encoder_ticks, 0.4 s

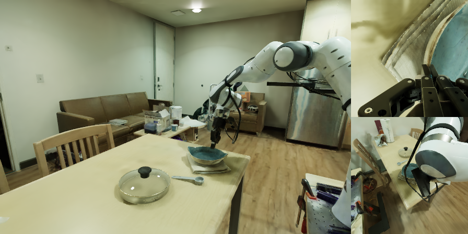R joints -22 38 -7 -97 37 112 -48, 584 -173 58, -1 56 -83, -1 83 56, 4. Camera 232 762 461, 53 -82 -23, -84 -55 1
1801,2484,1972,950,2468,3322,1501,4

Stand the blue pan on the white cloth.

1799,2487,1974,958,2470,3321,1505,0
